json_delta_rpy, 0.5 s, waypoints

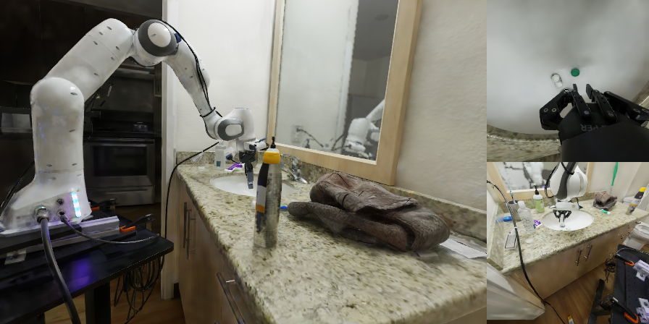R 644 -228 -29, 18 -6 -98, 75 65 9, 29. Camera -241 -822 242, 80 58 -15, 59 -80 5

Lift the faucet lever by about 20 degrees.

{"arm": {"position": {"x": -20.4, "y": -39.8, "z": 120.0}, "rotation": {"roll": -12.9, "pitch": -7.5, "yaw": 10.2}, "grip": 0.00}}
